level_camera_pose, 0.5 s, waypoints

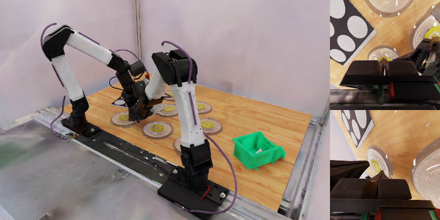R -158 598 990, -28 70 66, 47 70 -54, 0. L -159 568 1037, 33 93 16, 45 -1 -89, 1. Camera 621, 0 49 87, 100 0 0
R461650497472570566547570446000 L460642509533593516545499411001

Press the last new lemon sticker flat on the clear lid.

R458642501468562571542577452000 L456632515538589524553501415015
